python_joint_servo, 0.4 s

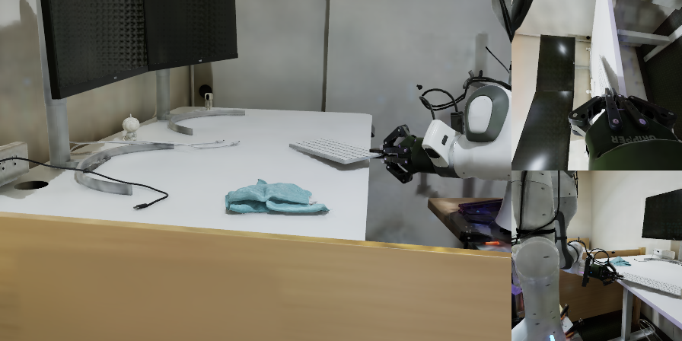R joints -10 -1 53 -165 -84 97 72, 369 1 30, 63 -76 -14, -15 6 -99, 7. Camera 665 1251 315, -1 -97 -25, -100 1 1
arm.servo_j([-0.168, -0.012, 0.929, -2.875, -1.471, 1.696, 1.258])
arm.gripper.move(0.007)

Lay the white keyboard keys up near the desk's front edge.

arm.servo_j([0.001, -0.630, 0.593, -2.905, -1.198, 2.184, 0.619])
arm.gripper.move(0.000)
